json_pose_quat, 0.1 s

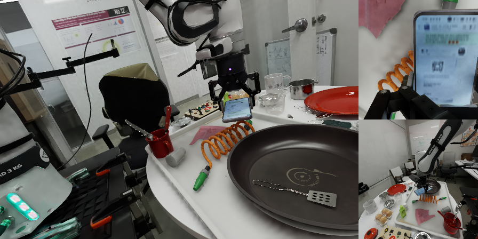R 567 -64 128, -3 2 -100, 74 -68 -3, 79. Camera 237 -474 333, 31 89 -34, 87 -41 -28
{"arm": {"position": [0.567, -0.064, 0.128], "rotation": [0.012, -0.915, -0.403, 0.009], "gripper": 0.079}}

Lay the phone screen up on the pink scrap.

{"arm": {"position": [0.565, -0.034, 0.130], "rotation": [-0.001, -0.959, -0.285, 0.002], "gripper": 0.038}}
